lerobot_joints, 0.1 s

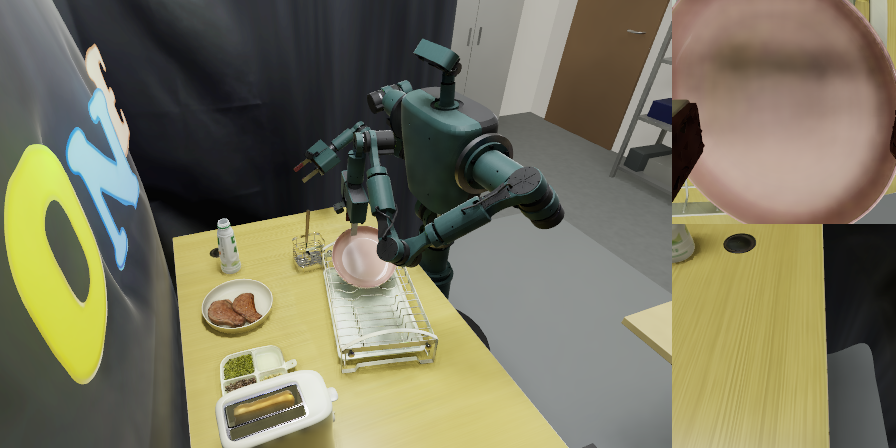R joints 82 -68 59 142 -21 -69 -144, 338 -396 203, 86 6 -51, 6 -100 -2, 86. L joints -143 -110 159 -103 -49 120 -91, 304 29 236, 0 -12 -99, -16 -98 12, 57. Camera 713 1007 962, -28 -77 -56, -94 34 0
{"right_j1.pos": 82.5, "right_j2.pos": -68.4, "right_j3.pos": 59.2, "right_j4.pos": 142.2, "right_j5.pos": -20.9, "right_j6.pos": -69.4, "right_j7.pos": -144.0, "right_grip.pos": 100, "left_j1.pos": -143.2, "left_j2.pos": -109.8, "left_j3.pos": 159.3, "left_j4.pos": -102.8, "left_j5.pos": -48.6, "left_j6.pos": 120.0, "left_j7.pos": -91.1, "left_grip.pos": 67}

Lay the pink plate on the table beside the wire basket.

{"right_j1.pos": 81.4, "right_j2.pos": -68.2, "right_j3.pos": 59.7, "right_j4.pos": 141.8, "right_j5.pos": -21.0, "right_j6.pos": -67.9, "right_j7.pos": -144.1, "right_grip.pos": 100, "left_j1.pos": -142.2, "left_j2.pos": -122.2, "left_j3.pos": 159.2, "left_j4.pos": -78.6, "left_j5.pos": -47.5, "left_j6.pos": 120.0, "left_j7.pos": -93.5, "left_grip.pos": 44}
